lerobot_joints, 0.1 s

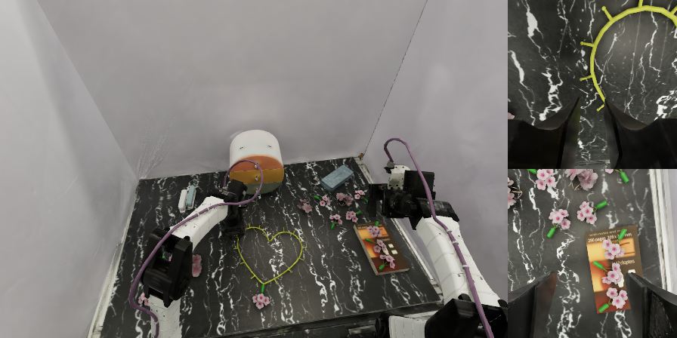R joints -16 74 68 -39 -8 -6, 335 -379 219, 71 -7 -70, -10 -99 0, 77. L joints -27 115 92 -55 -4 -28, 356 112 81, 23 -4 -97, 0 -100 5, 24. Camera -93 58 892, 69 -4 -72, -8 -100 -3
{"right_j1.pos": -16.2, "right_j2.pos": 74.0, "right_j3.pos": 67.6, "right_j4.pos": -38.8, "right_j5.pos": -7.6, "right_j6.pos": -6.1, "right_grip.pos": 86, "left_j1.pos": -27.1, "left_j2.pos": 115.1, "left_j3.pos": 92.4, "left_j4.pos": -54.8, "left_j5.pos": -4.2, "left_j6.pos": -27.9, "left_grip.pos": 27}

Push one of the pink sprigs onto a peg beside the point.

{"right_j1.pos": -15.4, "right_j2.pos": 82.1, "right_j3.pos": 71.4, "right_j4.pos": -38.7, "right_j5.pos": -4.4, "right_j6.pos": 2.3, "right_grip.pos": 40, "left_j1.pos": -26.9, "left_j2.pos": 117.3, "left_j3.pos": 95.8, "left_j4.pos": -56.3, "left_j5.pos": -4.2, "left_j6.pos": -27.8, "left_grip.pos": 27}
